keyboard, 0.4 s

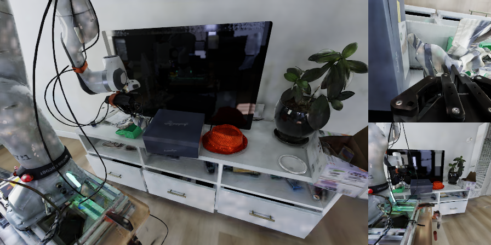R -331 457 801, 2 99 13, -98 -1 21, 9. Camera 640, -3 55 83, 100 6 0

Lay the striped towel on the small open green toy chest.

> d3 f15 s3 k1 x9
